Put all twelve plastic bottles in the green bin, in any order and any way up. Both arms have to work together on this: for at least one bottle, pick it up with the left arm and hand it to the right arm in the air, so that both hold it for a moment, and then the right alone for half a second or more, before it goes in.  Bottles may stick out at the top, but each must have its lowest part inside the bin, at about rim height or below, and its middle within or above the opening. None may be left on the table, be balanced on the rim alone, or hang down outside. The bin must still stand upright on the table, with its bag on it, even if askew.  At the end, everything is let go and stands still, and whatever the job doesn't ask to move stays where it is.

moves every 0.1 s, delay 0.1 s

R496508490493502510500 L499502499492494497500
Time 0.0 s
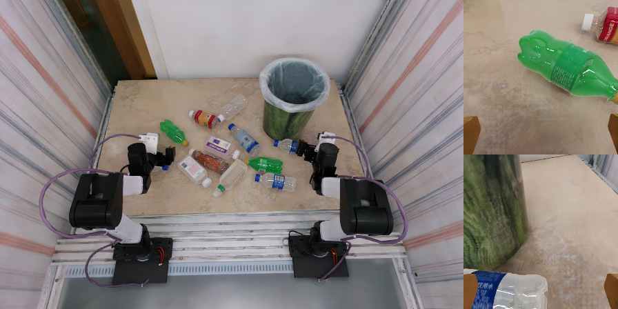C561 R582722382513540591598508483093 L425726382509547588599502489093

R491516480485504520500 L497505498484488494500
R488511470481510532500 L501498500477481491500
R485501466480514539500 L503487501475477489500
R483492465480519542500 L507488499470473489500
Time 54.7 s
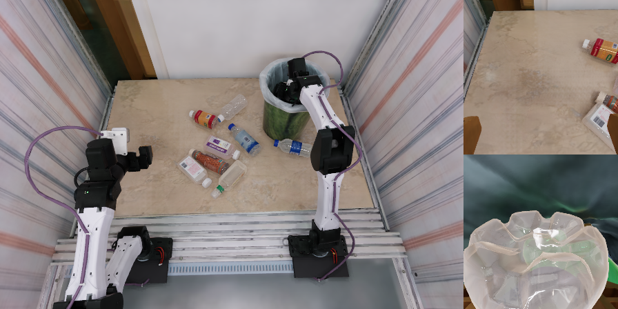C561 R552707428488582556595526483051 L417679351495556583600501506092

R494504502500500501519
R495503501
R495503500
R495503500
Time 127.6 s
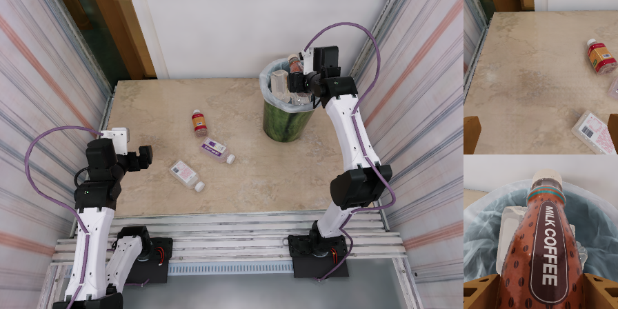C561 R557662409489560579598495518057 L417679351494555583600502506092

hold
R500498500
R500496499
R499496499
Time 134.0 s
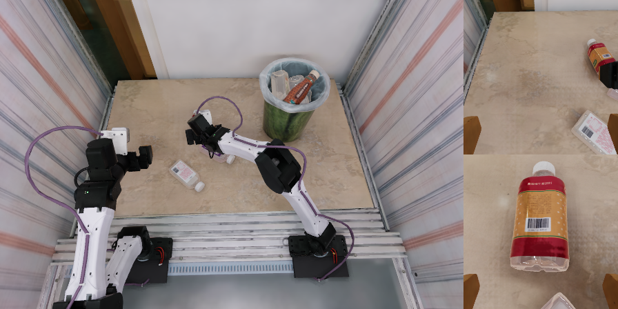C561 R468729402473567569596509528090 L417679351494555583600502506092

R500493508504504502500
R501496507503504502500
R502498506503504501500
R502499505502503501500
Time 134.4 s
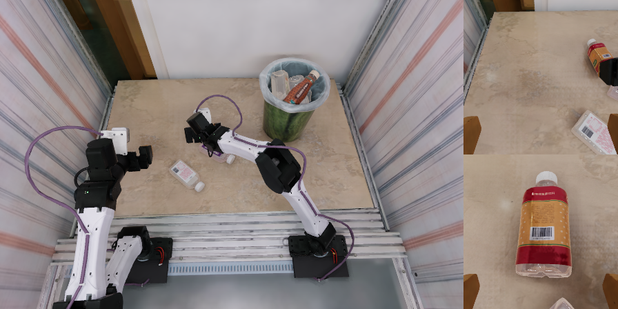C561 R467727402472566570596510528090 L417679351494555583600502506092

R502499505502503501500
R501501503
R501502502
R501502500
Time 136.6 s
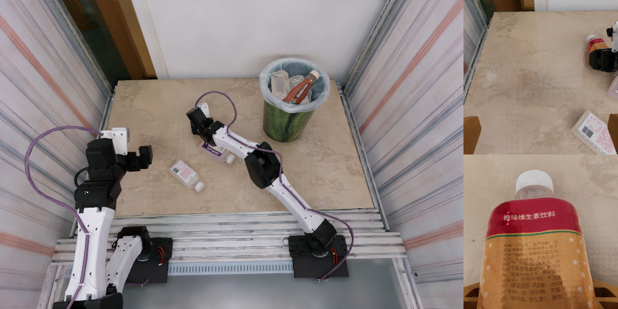C561 R464742422477564573597509523040 L417679351494555583600502506092

R501512491495497497460
R504488488495498497490
R507465485495498496490
R517438484496499493490
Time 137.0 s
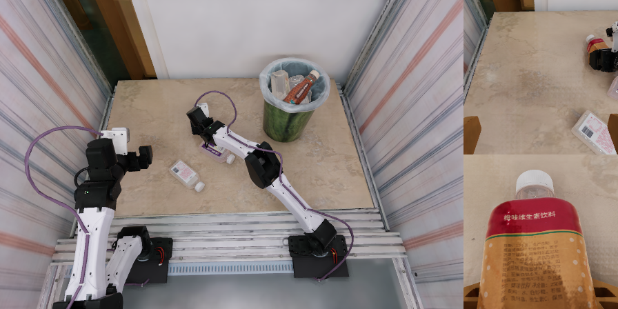C561 R464742422476565572597507525040 L417679351494555583600502506092

R528414485499501491490
R537389492505502491490
R543366501512504493490
R549355506517504495490
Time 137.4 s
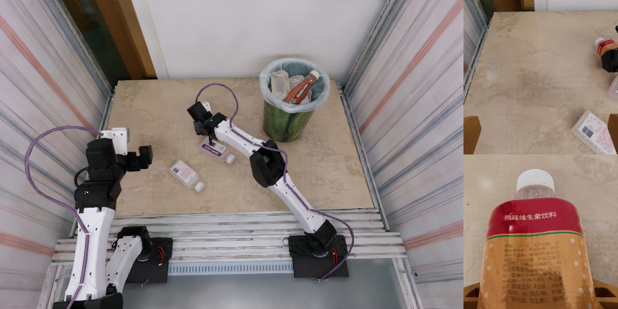C561 R471732415484576563596497528040 L417679351494555583600502506092

R554357505519505496490
R556368500518504496490
R555378496517503496490
R555388493515501498490
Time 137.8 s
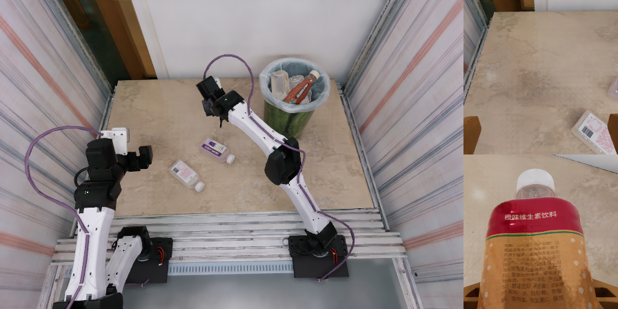C561 R485698415487570570596491528040 L417679351494555583600502506092

R556391490515499500490
R559395489513498503490
R560398487512496507490
R566415490509497508490
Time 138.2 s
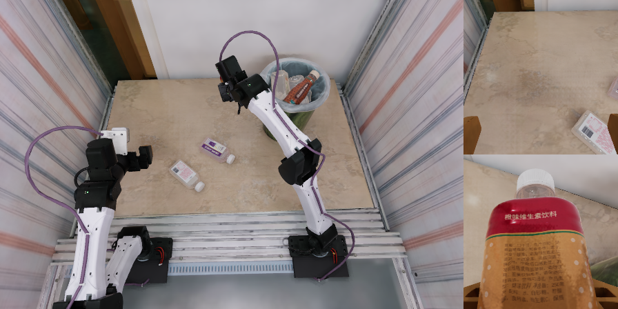C561 R501675414487566574595487529040 L417679351494555583600502506092

R571429494507498509490
R579455500504501508490
R582477504501503506490
R578489510504506506490
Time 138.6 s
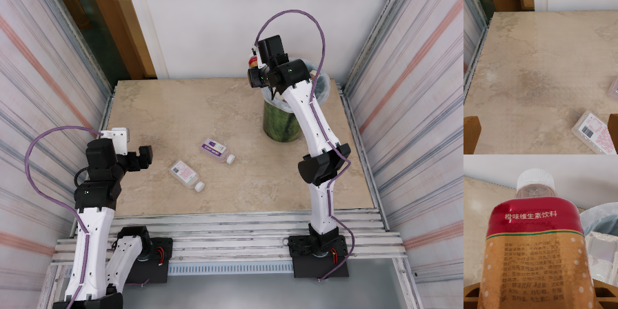C561 R527663414486567573596492526040 L417679351494555583600502506092

R571485518510507506490
R550481516513507506490
R534472515515508505490
R514462511516505504490
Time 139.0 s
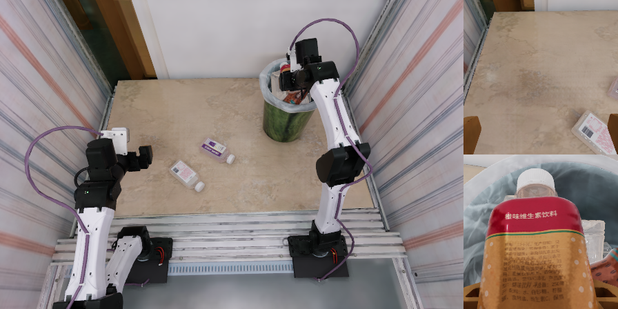C561 R553674417493574566599496515040 L417679351494555583600502506092

R501457507516502503490
R499457505516501503490
R499457505516501503490
R499457505516501503490
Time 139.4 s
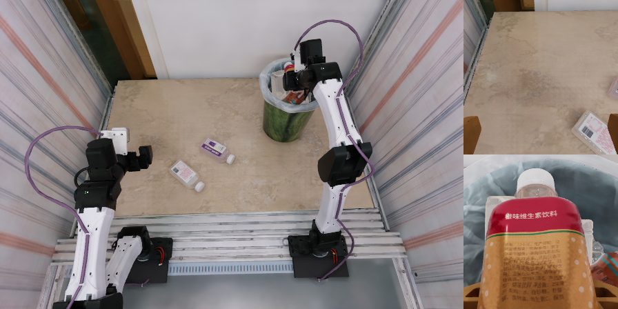C561 R555674418493574567599497514040 L417679351494555583600502506092

R498457505516501503490
R499461504514501502490
R500470504511502502490
R500484505507502501490
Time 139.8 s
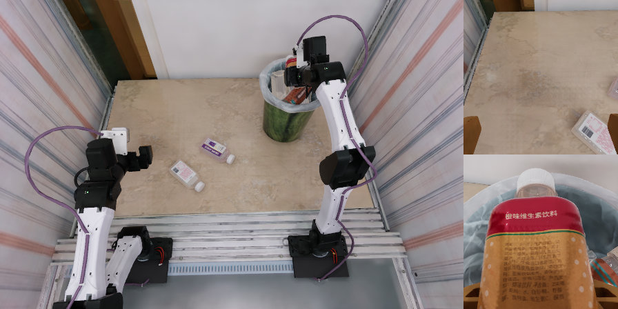C561 R555666418492567573599497514040 L417679351494555583600502506092

R500496506503501501490
R500502504
R500504502
R500505501
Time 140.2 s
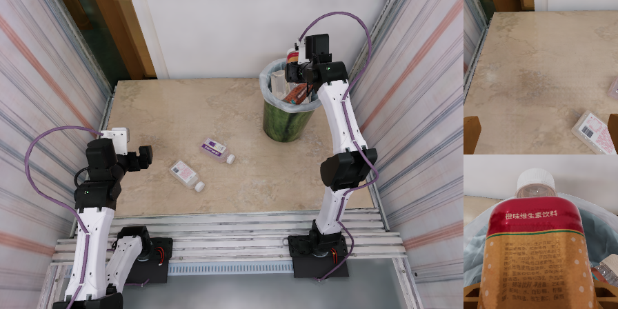C561 R555663419491563577599498513040 L417679351494555583600502506092

R500505501
R500505501
R500505501
R500505501
R500505501
R500505501
R500504501
R501508505499492491490
R503511510498484482490
R509519512496474472490
R513525511494468466490
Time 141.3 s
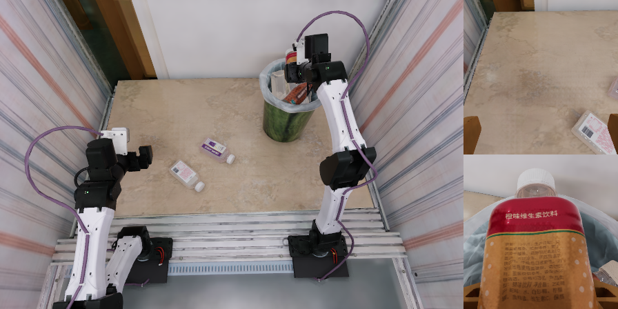C561 R555664421491564577597489520040 L417679351494555583600502506092

R518526507493470468490
R517523505494474473490
R513517504495481481490
R510513503496486487490
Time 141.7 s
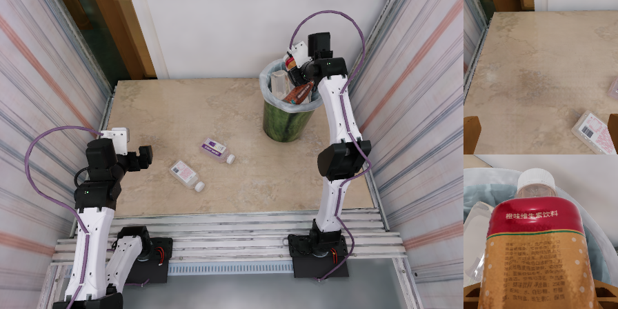C561 R559670425492569572583465543040 L417679351494555583600502506092

R506508501497490492532
R503506499497493496532
R501504498497495498528
R500505497497496499500
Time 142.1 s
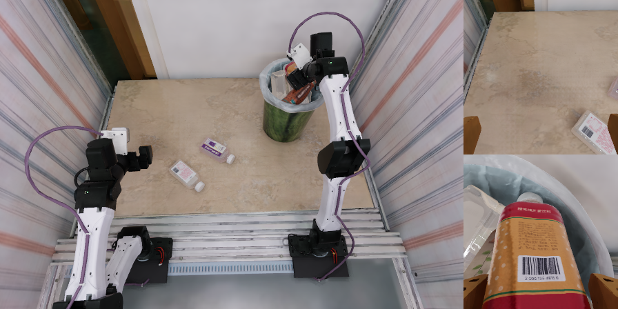C561 R561671427492570571576459549070 L417679351494555583600502506092

R500507497496497499500
R500508497496498500500
R501507497497498500500
R500500499500499500500
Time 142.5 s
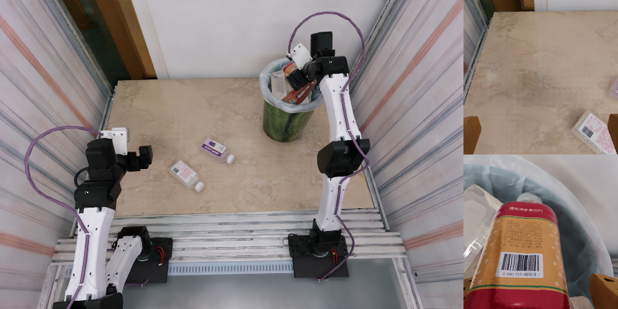C561 R561672426491571570575459552070 L417679351494555583600502506092

R500492501504501500500
R499492501504501500500
R499492501504501500500
R499488502505501500500
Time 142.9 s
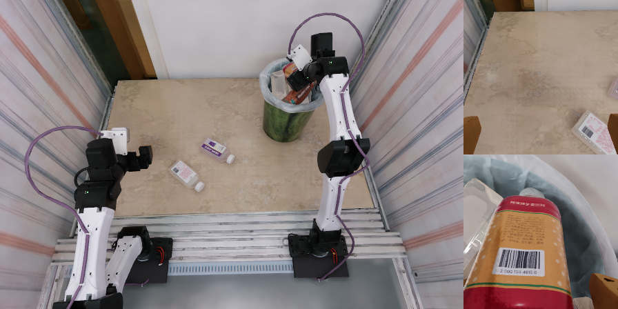C561 R561673426491572569575460553070 L417679351494555583600502506092

R499487502505501500500
R499487502505501500500
R499488501505501500500
R500489500504501500500
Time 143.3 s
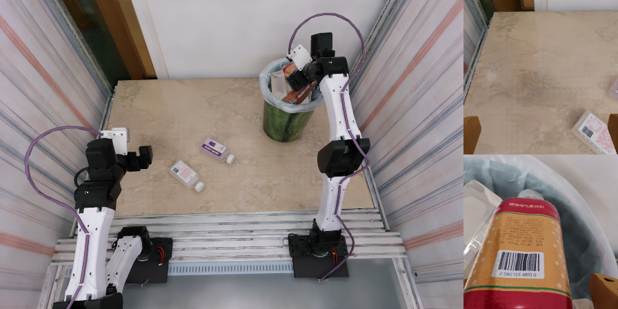C561 R561673427491572569575459552070 L417679351494555583600502506092

R501489499504501500500
R502486498504501500500
R501488498503501500500
R501493499
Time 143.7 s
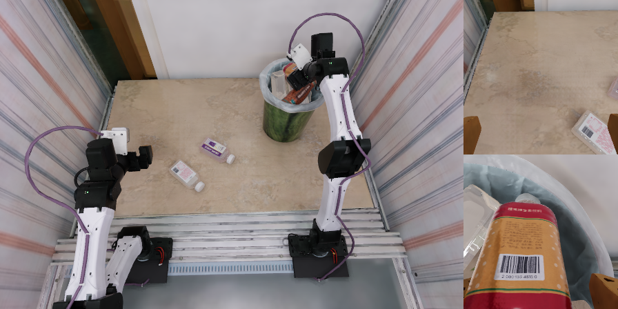C561 R561671427491570571575458551070 L417679351494555583600502506092

hold
hold
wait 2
R493487488
R485474476
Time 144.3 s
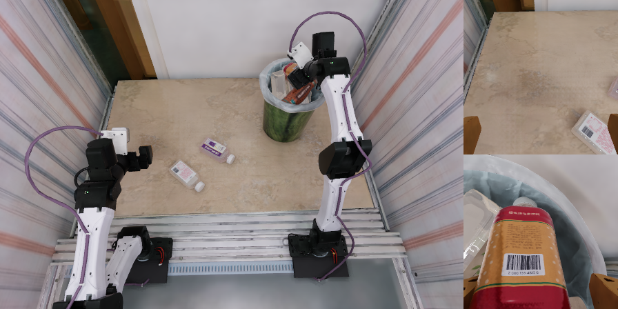C561 R561670427491568572575457550070 L417679351494555583600502506092

R473459461500500501500
R464449449501500503500
R452457442499498502522
R445471441497497501522
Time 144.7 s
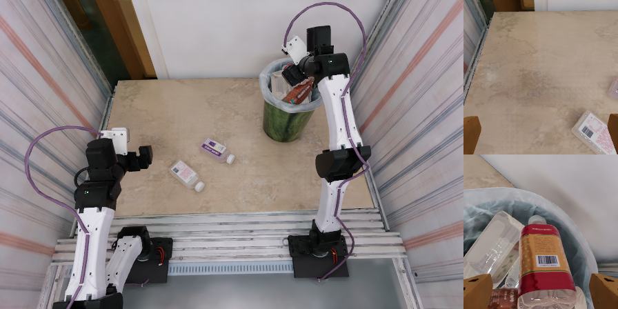C561 R552656419489565576575456549075 L417679351494555583600502506092

R437510445489494496512
R434543450482492492500
R435562455479490490500
R437567458479490489500
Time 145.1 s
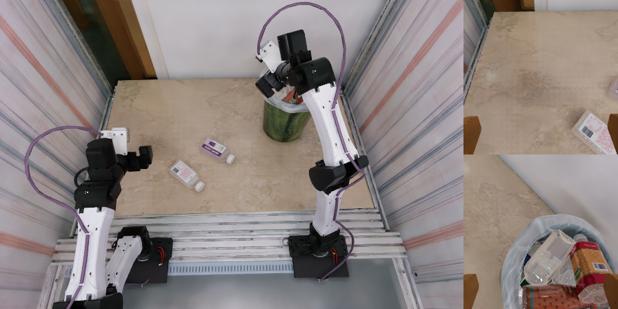C561 R528653402481567571569457558092 L417679351494555583600502506092

R436572461478489493500
R434579464477489497500
R435594472473490501500
R433603480472490506500
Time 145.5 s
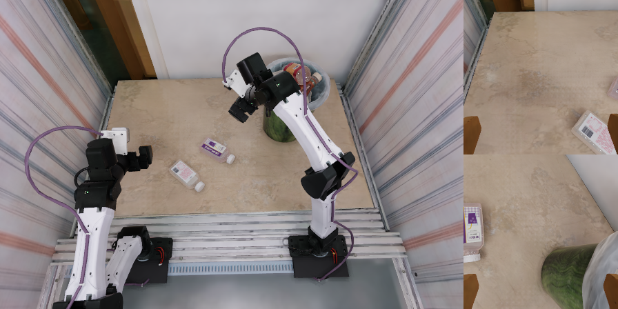C561 R507669389476580556558465574092 L417679351494555583600502506092

R438607484471493508500
R444605482472495508500
R454599482475496507500
R461595482478497505500
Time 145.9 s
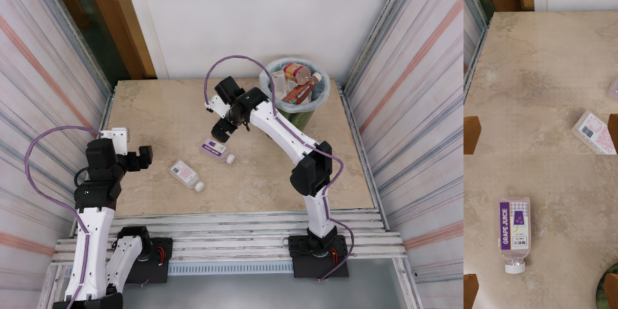C561 R491697385470589533555487583092 L417679351494555583600502506092

R479574488484498500500
R494554493488498496500
R500535494492497496500
R501525493493497497500
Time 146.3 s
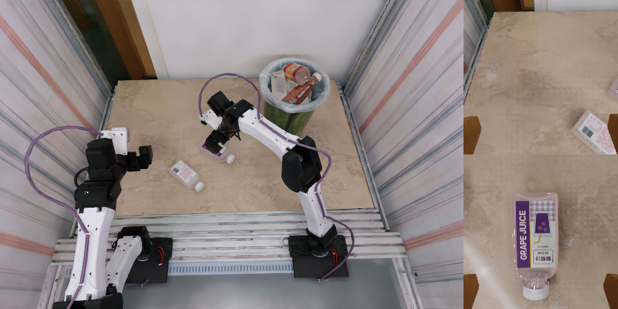C561 R486714383469592523554497584092 L417679351494555583600502506092

R501524492493497497500
R501524492493497497500
R501524492493497497500
R501524492493497497500
R501523492493497497500
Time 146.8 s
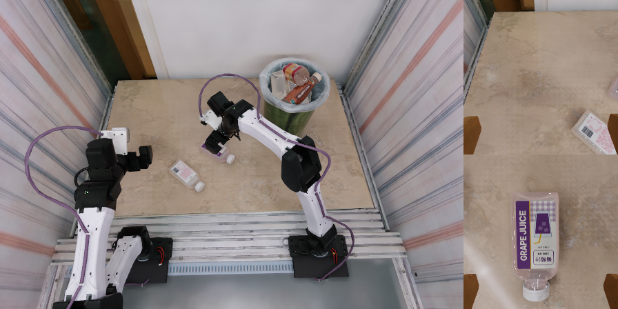C561 R485715383469592523554498584092 L417679351494555583600502506092

R501518493495498498500
R502510494496499498500
R502504495
R502501497
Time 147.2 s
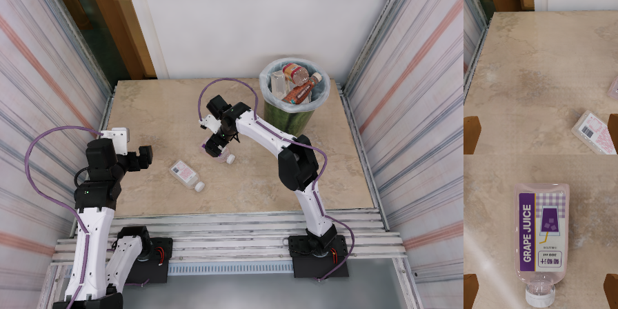C561 R485720382470594518553500585092 L417679351494555583600502506092

R502501498
R503501498
R502501498
hold
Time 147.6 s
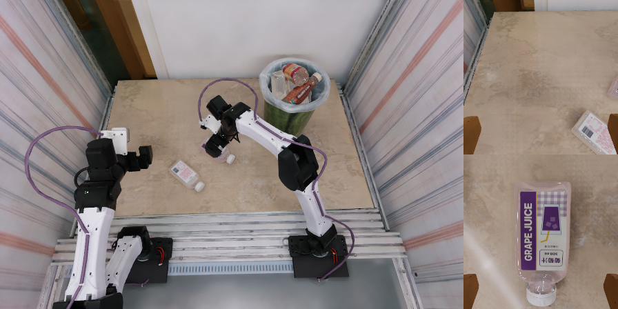C561 R485720382470594517553501585092 L417679351494555583600502506092

hold
hold
hold
hold
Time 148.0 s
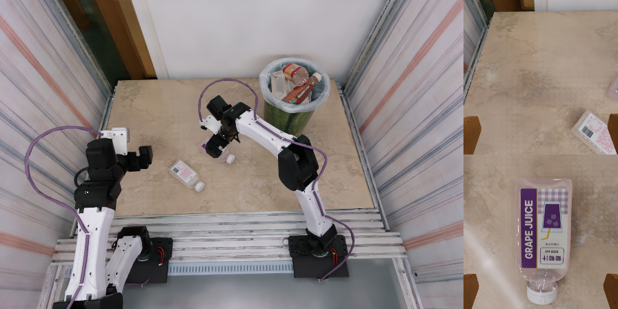C561 R486720381471594517553501585092 L417679351494555583600502506092

R489507511503500503500
R478515521506500505500
R468528528507501505500
R462534534508501506500
R465529529507501506500
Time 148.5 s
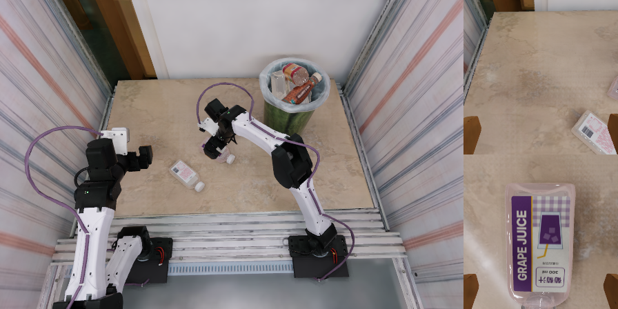C561 R482729385471594516553501585092 L417679351494555583600502506092

R470522522507501505500
R476514517506502504500
R478511516506502504500
R482503514506502504460
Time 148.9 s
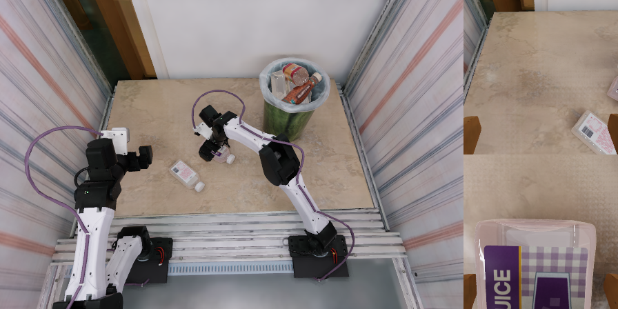C561 R476741389471594516552502585092 L417679351494555583600502506092

R487498511505502503460
R490492510505502503460
R491493508505502503460
R492493507504501502460
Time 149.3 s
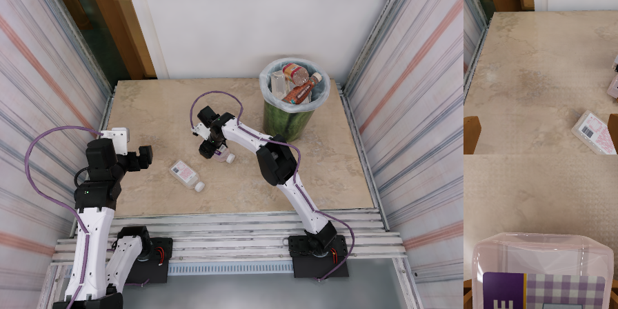C561 R475743390470594517552501585063 L417679351494555583600502506092

R492493507504501502460
R503480497500501498490
R516468486496502494490
R530443490497504493490
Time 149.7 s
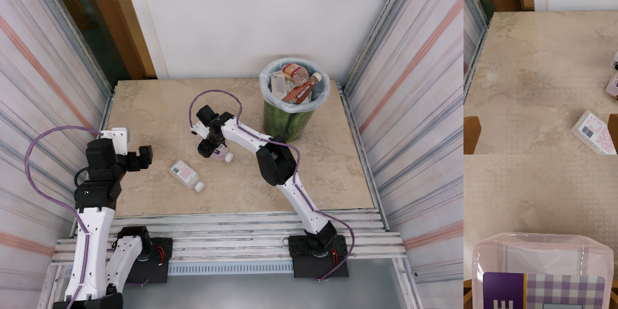C561 R473741391469593518552501585063 L417679351494555583600502506092

R540420497501506494490
R549399505508509497490
R556387509513511499490
R562386508515513499490
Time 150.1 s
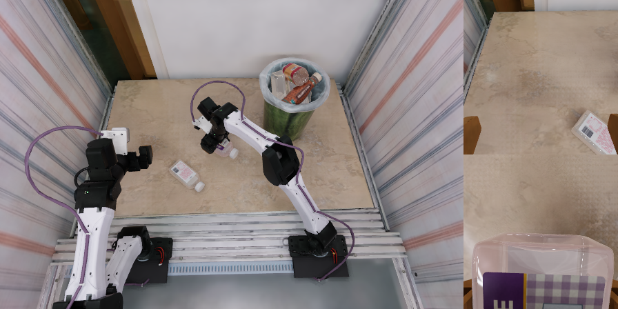C561 R480726390475595519555499583063 L417679351494555583600502506092

R563396504515513498490
R562406499515515495490
R561408496517517494490
R558404492521518494490
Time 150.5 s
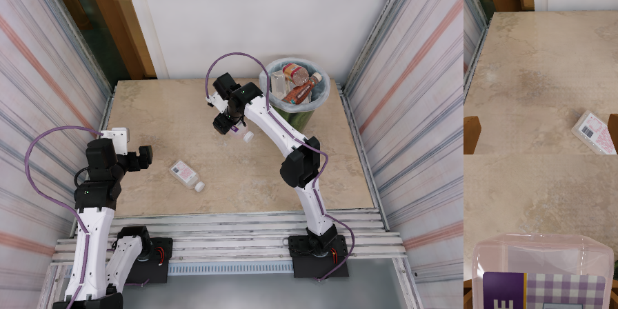C561 R495697393478590537565486574063 L417679351494555583600502506092

R558400489524520494490
R563399494526521496490
R568402499527521498490
R569407507528519499490
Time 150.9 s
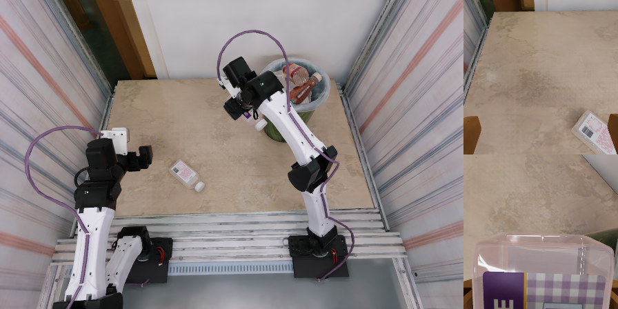C561 R507671393488580559575469558063 L417679351494555583600502506092

R569409515530516500490
R569407526533516504490
R565404532536514508490
R560417541535514514490
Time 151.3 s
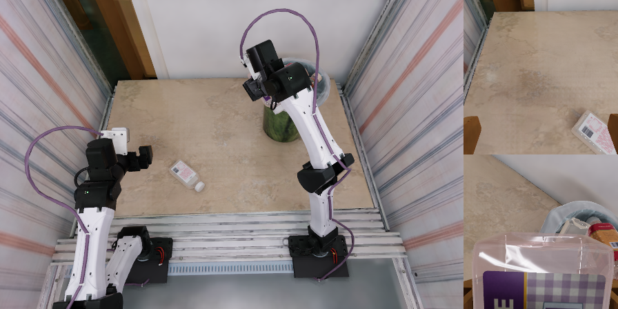C561 R524651399497564577584459537063 L417679351494555583600502506092

R557432546532514520490
R555449546528514525490
R552458546526513530490
R537476536519510523490
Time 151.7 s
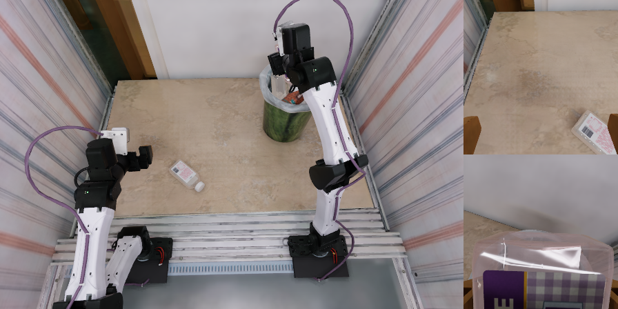C561 R544641415505546589594467511063 L417679351494555583600502506092

R525488525512507516490
R511489513508503509490
R501490506506500506490
R500491505506499504490
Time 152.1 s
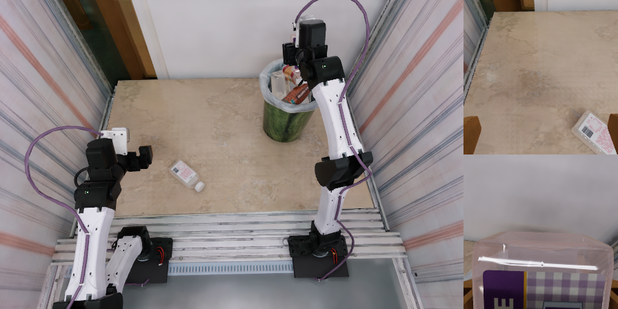C561 R554640422508540591598479500063 L417679351494555583600502506092

R499491504505499503490
R500491503505499502490
R500489502505500502490
R501490502504500502490
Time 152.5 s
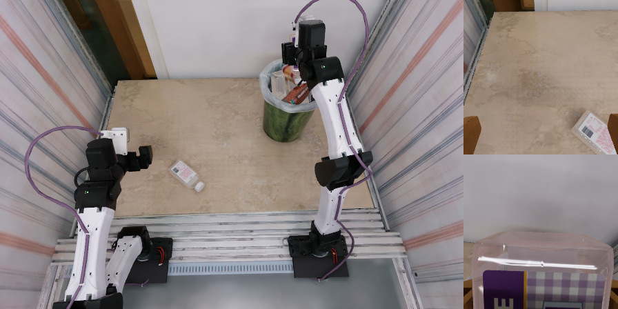C561 R553640423507539592598481500063 L417679351494555583600502506092

R501492500503500501490
R502494499
R502495499
R502497498
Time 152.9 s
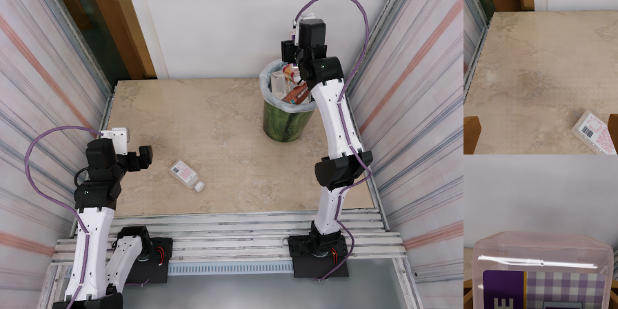C561 R553639424506536593598482500063 L417679351494555583600502506092

R502497497
R502497497
R502497497
R502496497
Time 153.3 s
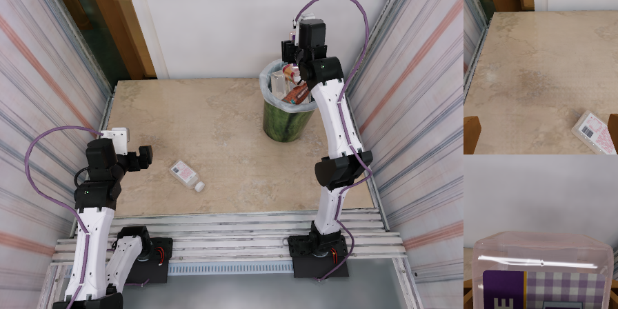C561 R553639424507536593598482500063 L417679351494555583600502506092

R501496497
R500496497
R501496497
R500496497
R493519496492500494490
R485543495484500488490
R474569497477497483490
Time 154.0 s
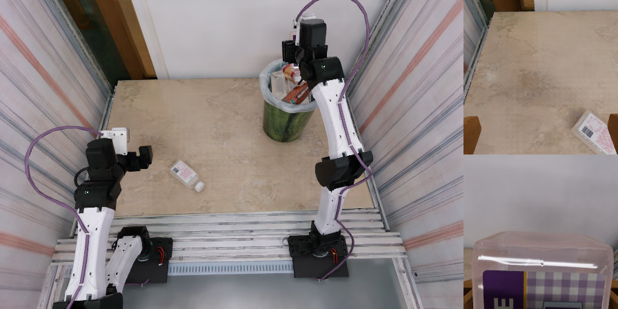C561 R553640423507537593598481500063 L417679351494555583600502506092

R464589500473493479490
R467593509475491482490
R474590516478491485490
R486573517484494490490
